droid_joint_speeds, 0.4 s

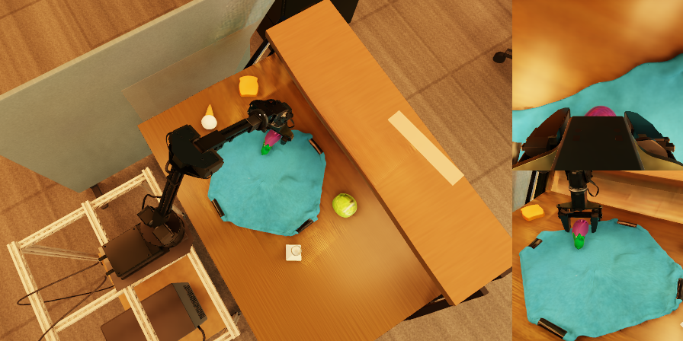R joints 10 29 2 1 57 -13, 376 69 23, 0 1 -100, 40 -92 -1, 55. Camera 126 -223 986, 15 23 -96, 84 -54 0

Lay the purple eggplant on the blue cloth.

[0.00, -0.01, 0.03, 0.00, -0.04, 0.01, 1.00]
